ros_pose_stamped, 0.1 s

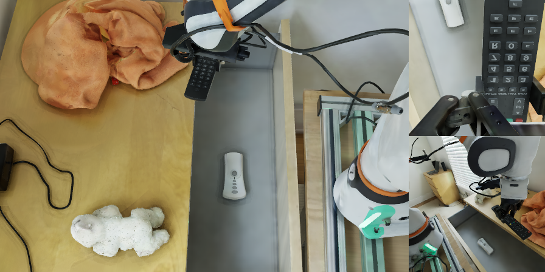R 361 -239 129, -1 3 -100, 98 -18 -1, 49. Camera 308 432 1033, 4 -48 -88, -100 -9 0
pose: {position: {x: 0.3606, y: -0.2387, z: 0.1285}, orientation: {x: -0.767, y: -0.641, z: -0.006, w: 0.014}}
gripper: {position: 0.0491}

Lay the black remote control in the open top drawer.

pose: {position: {x: 0.3326, y: -0.2689, z: 0.1247}, orientation: {x: -0.738, y: -0.674, z: 0.000, w: 0.000}}
gripper: {position: 0.0094}
